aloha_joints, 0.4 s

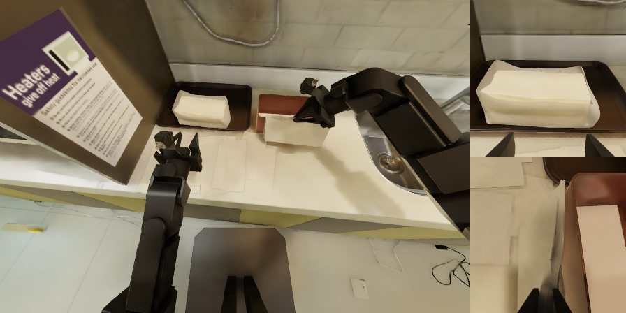R joints -37 40 32 -95 -56 50 68, 551 -166 149, 26 55 -79, 96 -20 18, 9. L joints -17 0 -7 127 -2 2 -24, 470 159 161, 99 -7 -9, -7 -100 0, 45. Torso joints 20. Base. Camera 216 26 493, 50 1 -87, 1 -100 0
[-0.304, -0.008, -0.126, 2.211, -0.043, 0.038, -0.423, 0.45, -0.644, 0.700, 0.554, -1.654, -0.985, 0.878, 1.182, 0.09, 0.020, 0.000, 0.000, 0.000]

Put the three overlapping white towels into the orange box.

[-0.304, -0.008, -0.126, 2.211, -0.043, 0.038, -0.423, 0.45, -0.705, 0.675, 0.581, -1.642, -0.956, 0.918, 1.205, 0.00, 0.020, 0.000, 0.000, -0.001]
